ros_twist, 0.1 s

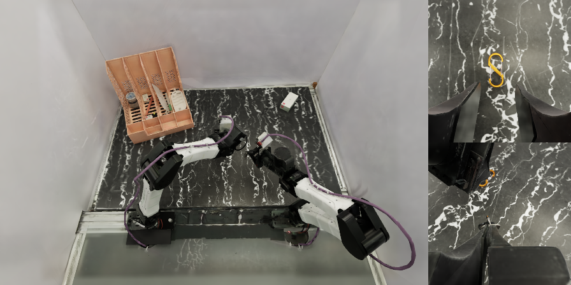R 264 -126 121, 74 61 -28, 64 -77 1, 2. L 351 -18 67, 77 2 -64, 4 -100 1, 38. Camera -172 7 959, 50 3 -86, -1 -100 -3

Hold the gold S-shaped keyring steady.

right_twist: {linear: {x: 0.000, y: 0.000, z: 0.000}, angular: {x: 0.00, y: 0.00, z: 0.00}}
right_gripper: {position: 0.000}
left_twist: {linear: {x: 0.000, y: 0.002, z: 0.004}, angular: {x: 0.00, y: 0.00, z: 0.00}}
left_gripper: {position: 0.038}
